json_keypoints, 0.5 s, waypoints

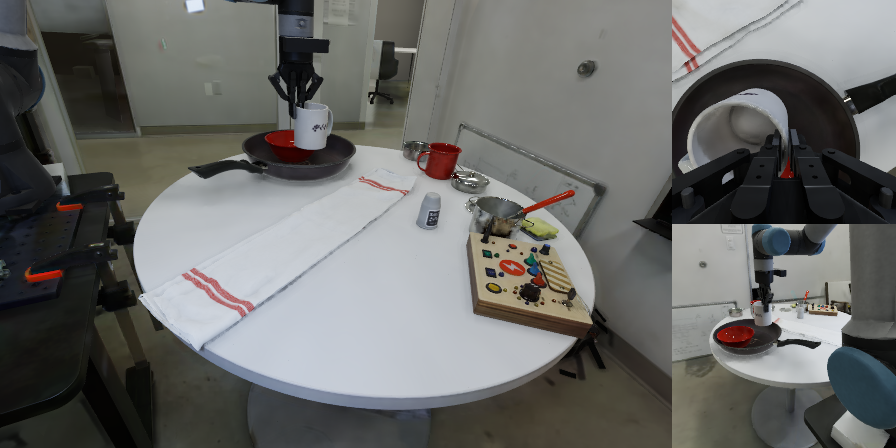R 547 154 171, 0 -1 -100, -100 -10 0, 7. Camera 368 -672 361, 29 81 -51, 95 -31 6
{"arm": {"points": [546.9, 155.0, 290.9, 560.1, 155.7, 170.9, 533.6, 153.1, 170.9]}}

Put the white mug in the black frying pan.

{"arm": {"points": [545.4, 155.5, 242.4, 555.8, 155.9, 122.4, 535.4, 154.1, 122.4]}}
